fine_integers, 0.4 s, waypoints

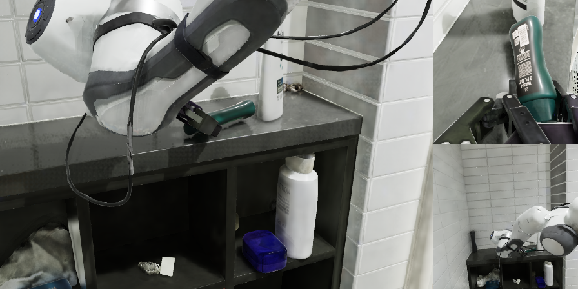R 757 -69 18, -3 -81 -59, -98 15 -16, 41. Camera 245 499 294, 60 -70 -38, -76 -65 1
75719,-6865,1765,14729,-18590,9234,4131

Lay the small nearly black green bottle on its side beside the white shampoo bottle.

76464,-6802,1728,14504,-18591,10035,126
